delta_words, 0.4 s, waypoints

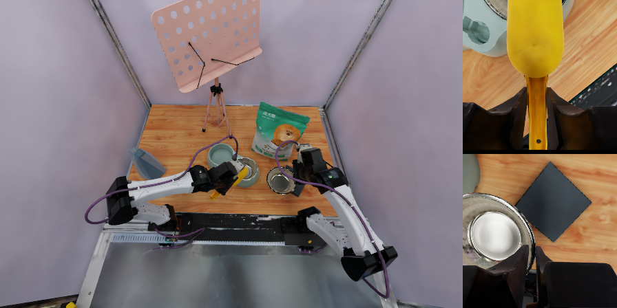R 276 783 346, -7 83 55, 99 2 10, 9. L -34 825 325, 37 84 40, 70 3 -71, 24. Camera 941, -1 86 51, 100 1 0

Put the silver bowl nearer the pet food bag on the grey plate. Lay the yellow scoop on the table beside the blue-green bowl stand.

R right 50 down 27 near 4 tipnear 1 cw 3 tipright 2 close 9 L right 38 down 2 near 12 cw 13 tipright 2 close 16
